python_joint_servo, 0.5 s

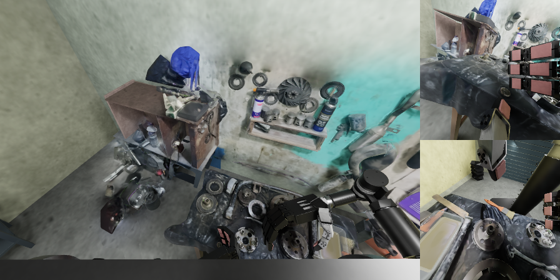R joints 125 -54 -115 -66 -62 -96 129, 287 -365 179, -90 44 5, 21 54 -82, 114, tips -36 85 167, 55 207 224, 54 235 200, 52 252 167. L joints 60 104 73 -25 74 74 -117, 321 -47 15, 16 -55 -82, -82 39 -42, 49, tips -23 -98 157, -27 -147 162, -34 -170 139, -33 -186 110. Torso joints 25. Base. Camera 108 -2 927, 71 0 -71, 0 -100 0
right.servo_j([2.184, -0.948, -1.999, -1.158, -1.086, -1.679, 2.259])
right.gripper.move(0.114)
right.move_thumb(-0.036, 0.085, 0.167)
right.move_index(0.055, 0.207, 0.224)
right.move_middle(0.054, 0.235, 0.200)
right.move_ring(0.052, 0.252, 0.167)
left.servo_j([1.050, 1.819, 1.272, -0.435, 1.287, 1.298, -2.034])
left.gripper.move(0.049)
left.move_thumb(-0.023, -0.098, 0.157)
left.move_index(-0.027, -0.147, 0.162)
left.move_middle(-0.034, -0.170, 0.139)
left.move_ring(-0.033, -0.186, 0.110)
torso.move(0.025)
base.move(0.000, 0.000, 0.000)

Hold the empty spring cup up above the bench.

right.move_thumb(-0.036, 0.085, 0.166)
right.move_middle(0.054, 0.234, 0.200)
left.servo_j([1.063, 1.823, 1.284, -0.402, 1.284, 1.295, -2.054])
left.gripper.move(0.048)
left.move_thumb(-0.024, -0.098, 0.157)
left.move_index(-0.026, -0.148, 0.162)
left.move_ring(-0.033, -0.187, 0.111)
base.move(0.000, 0.000, -0.001)
